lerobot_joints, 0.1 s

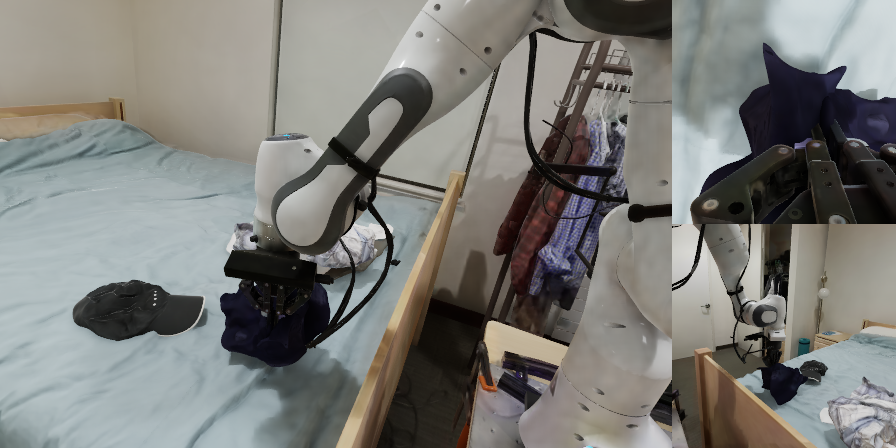R joints 6 17 -1 -134 2 151 75, 515 53 233, 0 1 -100, 94 34 1, 9. Camera 219 529 695, 35 -84 -41, -90 -43 11
{"j1.pos": 6.3, "j2.pos": 16.6, "j3.pos": -0.6, "j4.pos": -134.3, "j5.pos": 2.1, "j6.pos": 150.6, "j7.pos": 75.0, "grip.pos": 10}

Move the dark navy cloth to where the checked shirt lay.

{"j1.pos": 6.8, "j2.pos": 18.5, "j3.pos": -0.9, "j4.pos": -134.5, "j5.pos": 1.4, "j6.pos": 152.7, "j7.pos": 75.9, "grip.pos": 0}
